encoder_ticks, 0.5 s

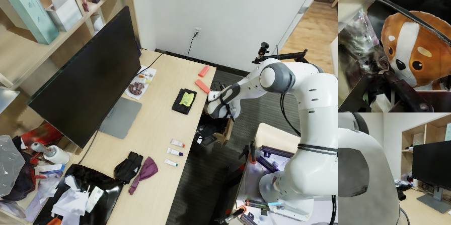R joints -59 66 13 -111 5 194 -124, 434 -416 -166, 32 -15 -94, -85 40 -35, 64. Camera 365 322 921, 24 -45 -86, -88 -47 0
1382,2794,2200,783,2103,4260,641,64

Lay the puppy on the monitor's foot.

1392,2810,2194,802,2109,4254,638,15
